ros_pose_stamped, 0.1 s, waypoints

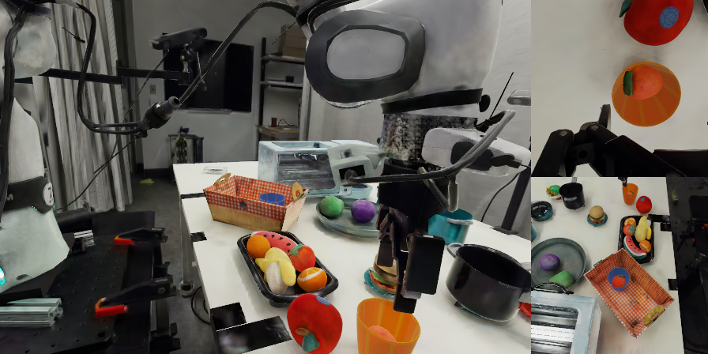R 488 -271 126, -1 0 -100, 53 85 0, 88. Camera 216 -486 349, 36 89 -27, 93 -36 5
pose: {position: {x: 0.4884, y: -0.2714, z: 0.1259}, orientation: {x: -0.278, y: -0.961, z: -0.001, w: 0.005}}
gripper: {position: 0.0882}

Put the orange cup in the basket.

pose: {position: {x: 0.4892, y: -0.2756, z: 0.1254}, orientation: {x: -0.277, y: -0.961, z: 0.000, w: 0.004}}
